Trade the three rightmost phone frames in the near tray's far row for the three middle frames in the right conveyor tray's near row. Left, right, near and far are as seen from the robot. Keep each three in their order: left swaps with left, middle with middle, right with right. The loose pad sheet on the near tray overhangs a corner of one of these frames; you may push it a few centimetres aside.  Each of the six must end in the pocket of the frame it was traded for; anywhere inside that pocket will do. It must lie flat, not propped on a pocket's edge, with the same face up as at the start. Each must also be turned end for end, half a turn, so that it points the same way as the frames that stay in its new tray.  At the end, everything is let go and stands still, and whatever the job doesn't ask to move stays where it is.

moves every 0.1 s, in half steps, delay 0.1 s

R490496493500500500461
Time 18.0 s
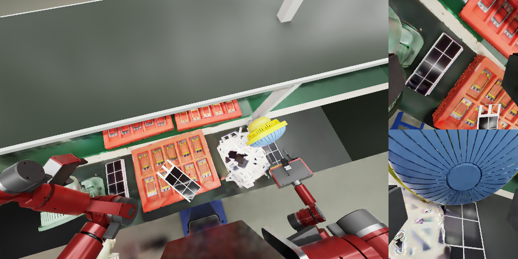C572 R603692281476538589589472537077e636657153 L385655256491596526556484581078e422644224

R480494486500500500460
R479494485500500500478
R479494485e499490492
R479492485e505488493
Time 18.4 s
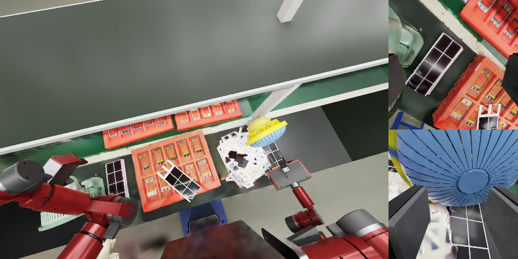C572 R599691279476538589589472536041e633656151 L385655256491596526556484581078e422644224

R485496487
R484496489
R479494488497500500500
R478492487e501492496
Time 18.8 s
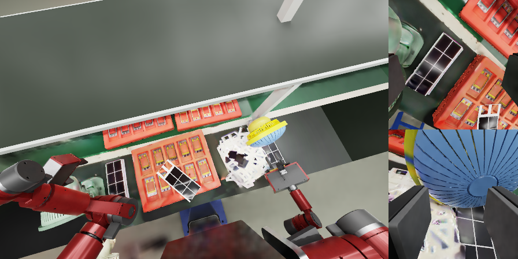C572 R595689276476538589589471537040e632654149 L385655256491596526556484581078e422644224

R476492486
R476494486
R478494487499500502500
R478492487e498494496
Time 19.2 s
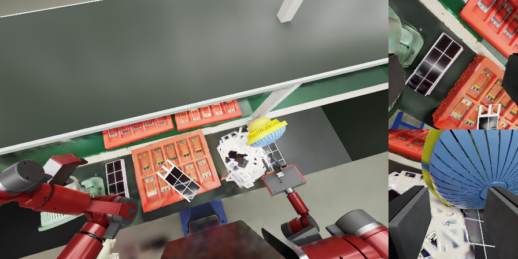C572 R590688273475539589589472537040e630652147 L385655256491596526556484581078e422644224

R484496491e506496499
R483496493497498500500
R477494491
R472492491e488500496
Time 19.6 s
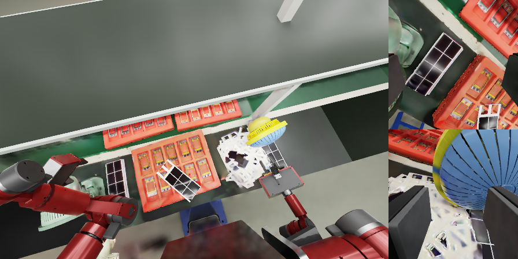C572 R586687271475540588589473537040e630652147 L385655256491596526556484581078e422644224

R474492492497500500500
R474492492
R471490492498498503500
R474494492
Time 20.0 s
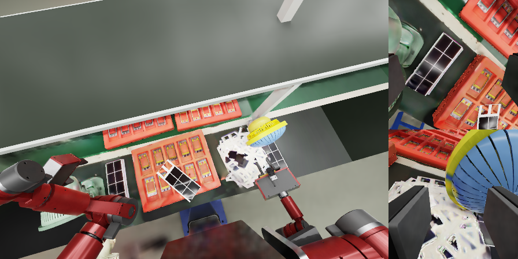C572 R580685270474541587589474538040e628652147 L385655256491596526556484581078e422644224

R483494496
R484496499497500500500
R475496497496498502500
R471492499e510524521
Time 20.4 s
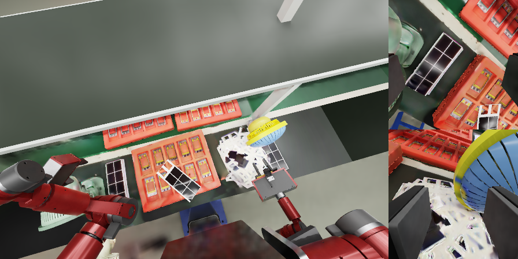C572 R576684268474543586589476539040e626653148 L385655256491596526556484581078e422644224

R473492501497498500500e509530526
R470490501497498500500
R470490501498498503500
R472492502496498502500e499528526
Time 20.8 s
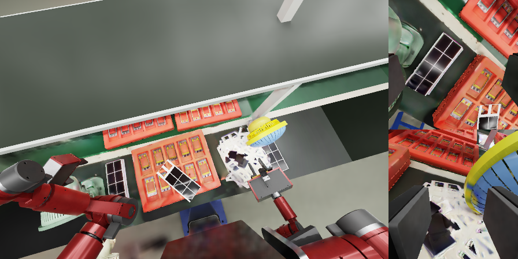C572 R570683268472545585589478541040e626658152 L385655256491596526556484581078e422644224

R482494502e509528528
R479492505500498503500
R476496510496498502500
R475494512496498502500e487540542
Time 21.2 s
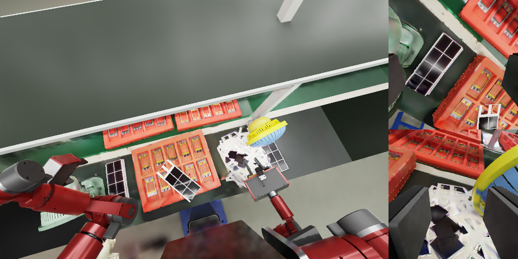C572 R566682269471547583588480542040e625663157 L385655256491596526556484581078e422644224

R474490513498500503500e496542551
R472492512498498503500
R472492512498498503500
R474492513496498502500e485534550
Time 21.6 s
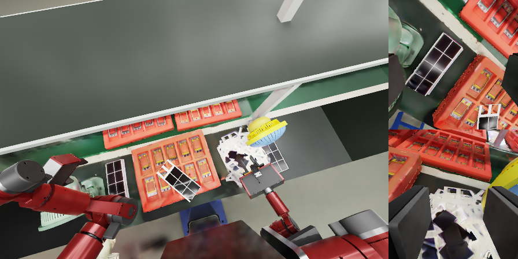C572 R560681271470549582588483543040e622670165 L385655256491596526556484581078e422644224

R482494509e504532554
R484492513502498501500
R481498516497498500500
R477496518496500502500e483530559
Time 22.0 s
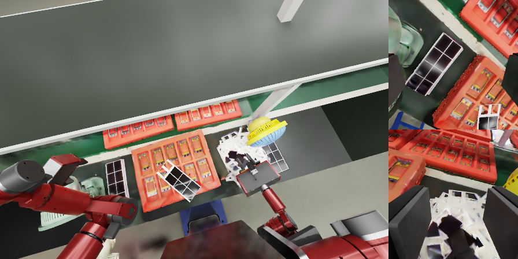C572 R556680274468551580588485545040e619676173 L385655256491596526556484581078e422644224

R477494518496500502500e492530568
R478492521499498502500
R480494518498498503500
R484496513e497516549
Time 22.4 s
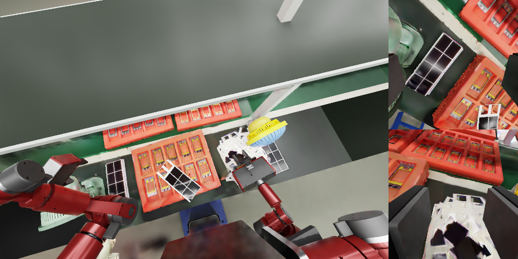C572 R552680277467553578588488546040e615680184 L385655256491596526556484581078e422644224

R485496514499500502500e504516557
R489496512
R490498510500498500500
R490500510e499508536
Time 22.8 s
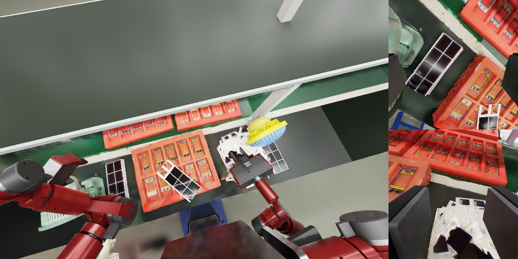C572 R549680280466554577588489546040e615683192 L385655256491596526556484581078e422644224

R492498511499500502500e503508541
R492498511
R493498510
R494500508497500500500
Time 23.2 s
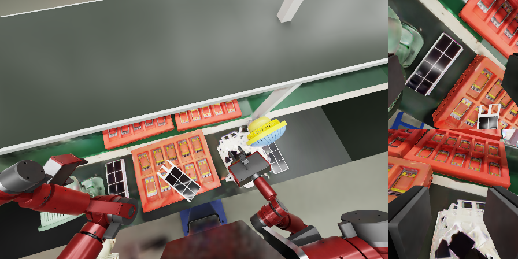C572 R547679282466554576588490547040e614684198 L385655256491596526556484581078e422644224

R494500505e501504530
R494498505e507504532
R495498507
R495500507
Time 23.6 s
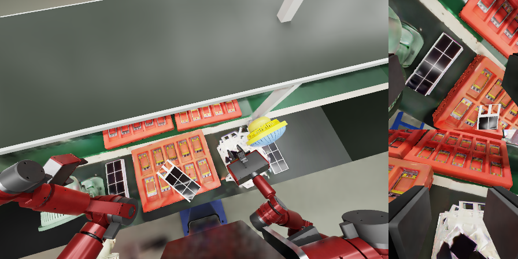C572 R546679283465555576588491547040e614684202 L385655256491596526556484581078e422644224

R497500505
R497500505499500502500
R497500505e502502521
R498498503e504502522
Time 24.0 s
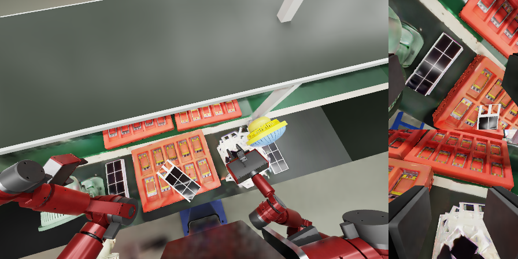C572 R545680284465556575588492547040e613684203 L385655256491596526556484581078e422644224

R497498505
R495500504
R498500503498498499500
R498500503
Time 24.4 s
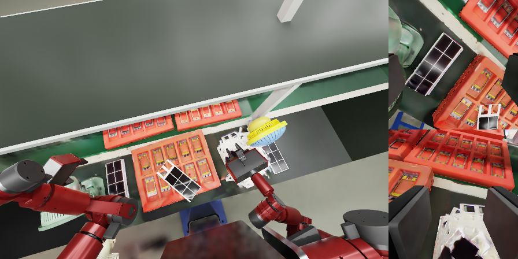C572 R545680285465556575588492547040e614684206 L385655256491596526556484581078e422644224

R497498505
R495500504
R496500502
hold
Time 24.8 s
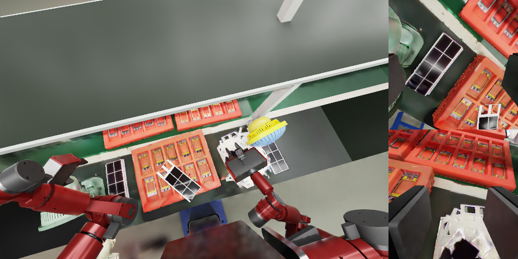C572 R544680285465556575588492548040e613684207 L385655256491596526556484581078e422644224

Re505500513
Re505500513
hold
hold
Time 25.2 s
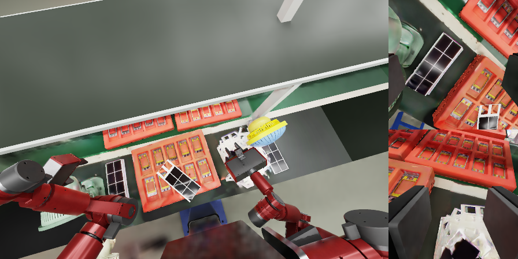C572 R544680285465556575588492548040e613684209 L385655256491596526556484581078e422644224

R495502504e498500506
R485506511e494500515
R470510523501496498500e487500525
R456514535502492497500e481498538
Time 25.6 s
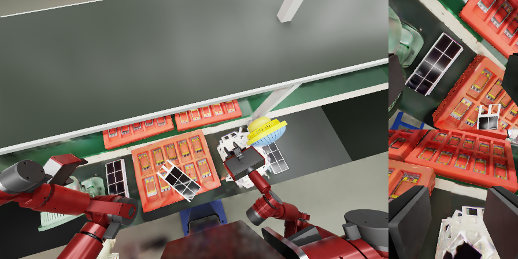C572 R541681287464556575587491548040e612684211 L385655256491596526556484581078e422644224

R446518545502494497500e474496548
R439520555503494495500e468492556
R435522565502492494500e464486562
R434522574501494496500e460482567
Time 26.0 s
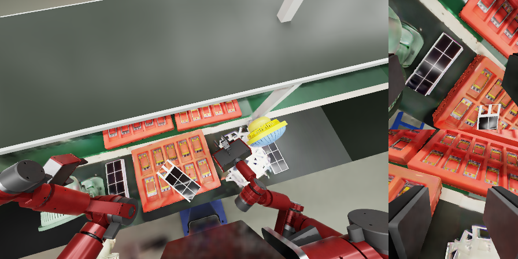C572 R529686298462557573584488553040e606683221 L385655256491596526556484581078e422644224

R436520582500496497500e460476572
R439518587500496497500e457470572
R446510592498498499500e458464571
R453506592496502499500e456458570
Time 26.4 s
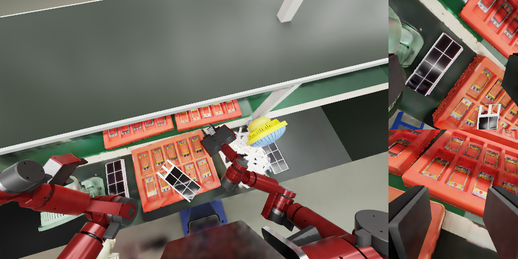C572 R515691315460558571581487557040e597677235 L385655256491596526556484581078e422644224

R459500593496504502500e458452568
R466492591495504504500e462450561
R475488588495504504500e464448555
R480482581495506507500e466448549
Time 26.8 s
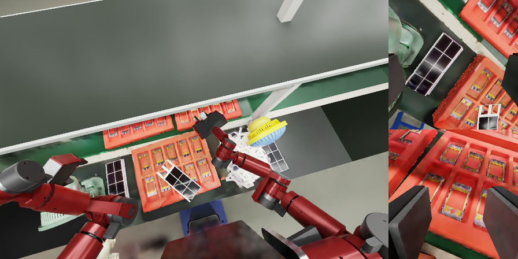C572 R506692334460561568582491556040e588667248 L385655256491596526556484581078e422644224

R487478574495508507500e470448543
R493476566497508505500e472450537
R497476557497508505500e478456528
R498478545498506506500e484464523
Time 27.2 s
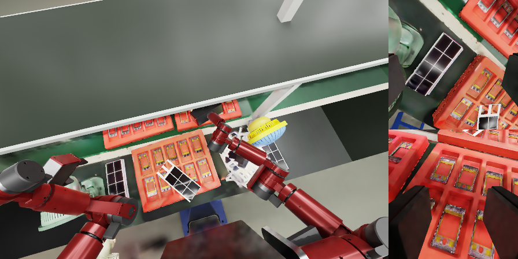C572 R503689349461562568585497552040e582657257 L385655256491596526556484581078e422644224

R500482532499504504500e490474515
R503488519e493484510
R503492509e497492505
R502496504
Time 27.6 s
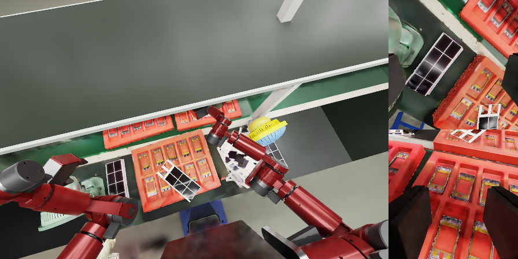C572 R502687354460561568586500551040e579653259 L385655256491596526556484581078e422644224

R503498502
R505498503
R502498504
R503498502
hold
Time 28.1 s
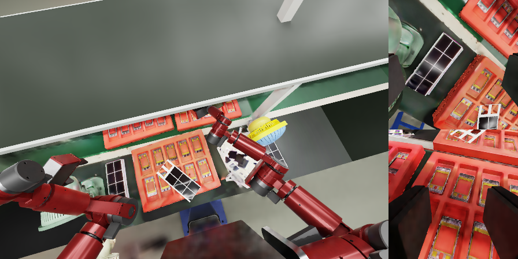C572 R502686354460561568586499551040e579653259 L385655256491596526556484581078e422644224

hold
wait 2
R499500502e500498500
R499502502499502502500e499498502
R496504502502502501500e500498500
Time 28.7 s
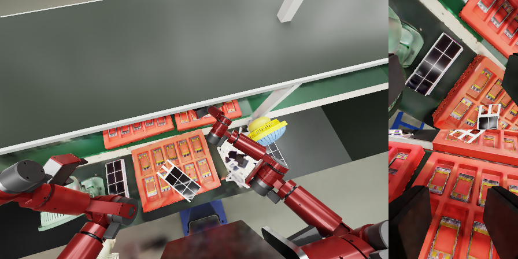C572 R502686354461561568587500550040e579652260 L385655256491596526556484581078e422644224

R493506503504502501500e498498499
R493510503e497496500
R493514503504502501500e497496500
R492512504506504502500e499496502
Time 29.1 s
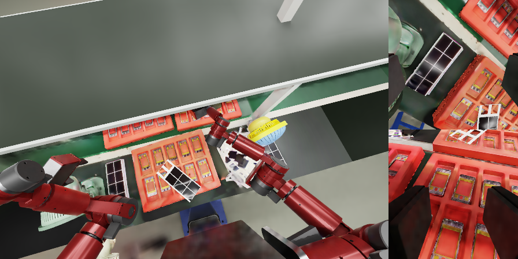C572 R501688355461559570587500549040e579652260 L385655256491596526556484581078e422644224

R494518505504504501500e497494500
R493518507506504502500e496494499
R494518508508502503500e497496500
R497520508506502502500e497496500
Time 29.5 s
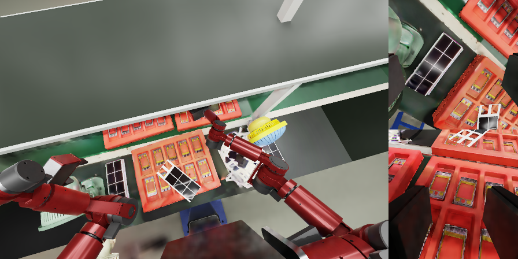C572 R499691356461555574588499547039e578651260 L385655256491596526556484581078e422644224

R499522509506502502500e494496498
R499520512508500503500e494496498
R504522512507502505500e497498498
R508520513506500502500e495498497
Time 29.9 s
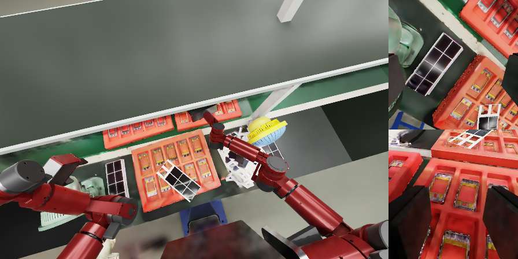C572 R498696357460550577589500546039e577650259 L385655256491596526556484581078e422644224

R510518514506498502500e495500497
R508518513505500503500e493500495
R511514515506498502500e493500495
R511508515504496501500e495504494
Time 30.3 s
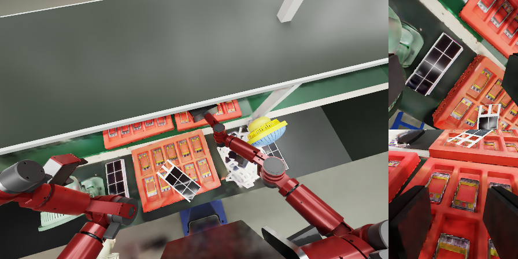C572 R499700360458546578588501547039e576650258 L385655256491596526556484581078e422644224

R512510514502498501500e495504494
R509506511500498503500e496506495
R511502512502496501500e496508492
R507498507502496501500e496510492
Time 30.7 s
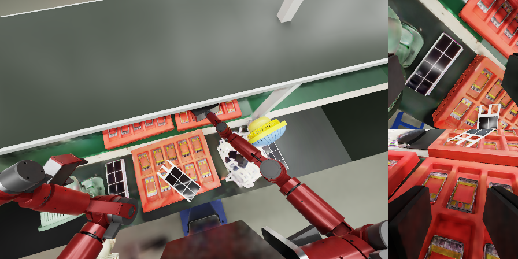C572 R500702362455545577587503549039e575651257 L385655256491596526556484581078e422644224

R508498506500496500500e499510494
R504498501497496500500e501512496
R503496500496496499500e502514494
R501496496495498497500e503516495
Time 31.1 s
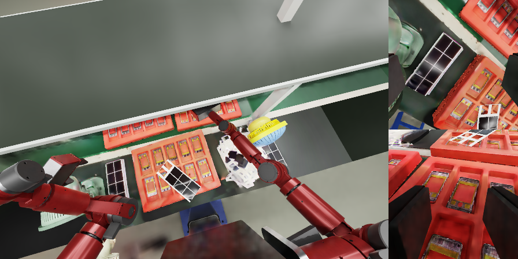C572 R501702361452546574585505552039e574653256 L385655256491596526556484581078e422644224

R502496494497498493500e505516496
R500496490499498494500e505516496
R499498487496500495500e505514496
R497502483495500494500e507512497
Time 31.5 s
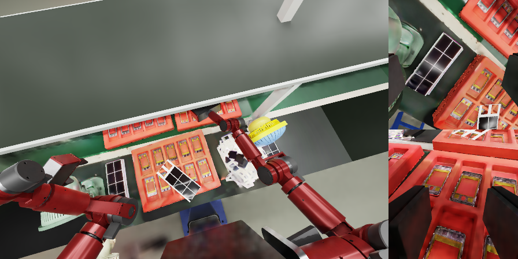C572 R501703359452551572585505553039e575657255 L385655256491596526556484581078e422644224

R495502482496500495500e507512497
R497504481496500495500e507512497
R497506481496502495500e507512497
R497506481497502493500e507510497
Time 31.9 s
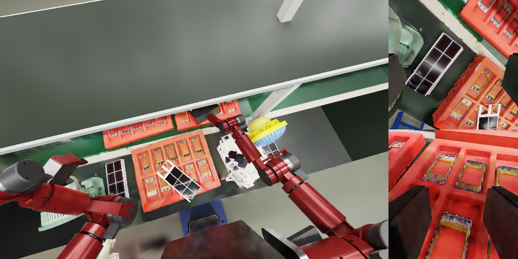C572 R500705354455556569585504552039e577659254 L385655256491596526556484581078e422644224

R499506480499500494500e508510499
R500506483498502496500e508510499
R500508483e504506501
R498504486500502497500e504506501
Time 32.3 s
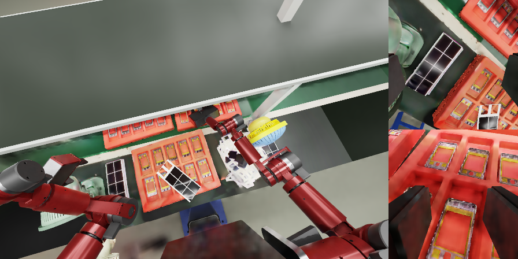C572 R500707350458560569586502551039e578661254 L385655256491596526556484581078e422644224

R499506487e503502502
R499500492500500497500e502502501
R501500496e500500500
R498498499e500500500
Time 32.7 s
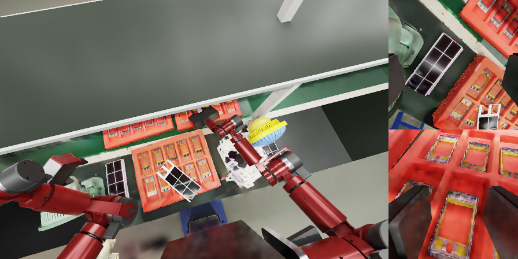C572 R501709348460561569587500550039e579662254 L385655256491596526556484581078e422644224

R497498500
R497496498
R497496498
hold
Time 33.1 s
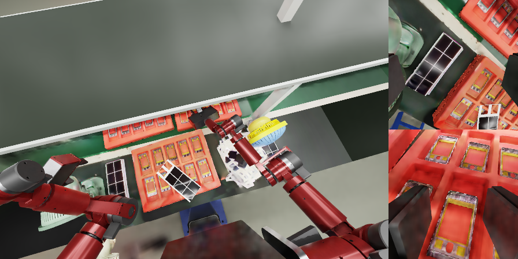C572 R501708348461561569587500550039e579662254 L385655256491596526556484581078e422644224

hold
hold
R500510500500500500474
R500522500500500500474
R498528499500500500490
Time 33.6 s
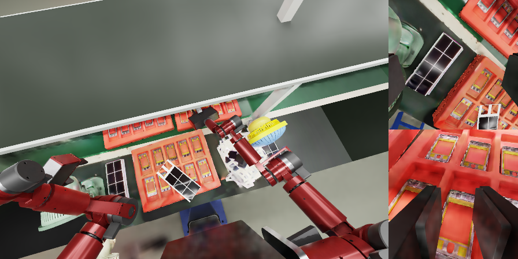C572 R501710348460561569587500550020e579662254 L385655256491596526556484581078e422644224

R498528499
R500526500
R500526500
R498524499
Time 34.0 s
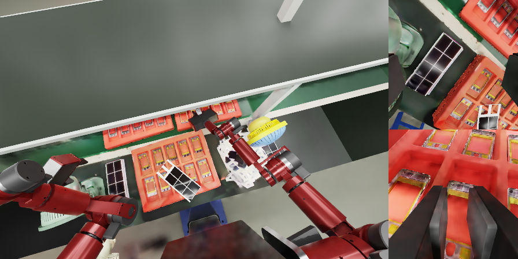C572 R500716348460561569587500550014e578661254 L385655256491596526556484581078e422644224

R498516499
R500514500
R500516500
R500516500
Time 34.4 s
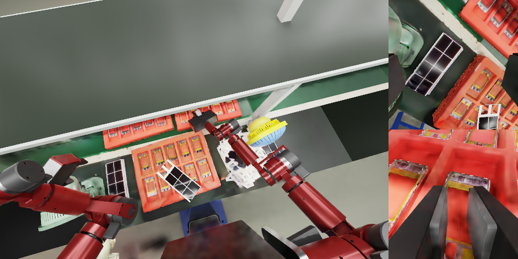C572 R500720348460561569587500550014e577660254 L385655256491596526556484581078e422644224

R500508500
R500506500
R500508500
R500506500500500500504
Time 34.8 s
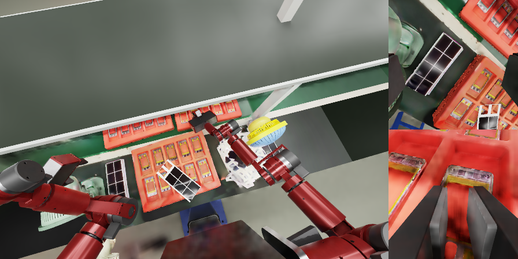C572 R500722348460561569587500550014e576659254 L385655256491596526556484581078e422644224

R500504500
R498502499500500500511
R500500500500500500510
R500488500500500500507
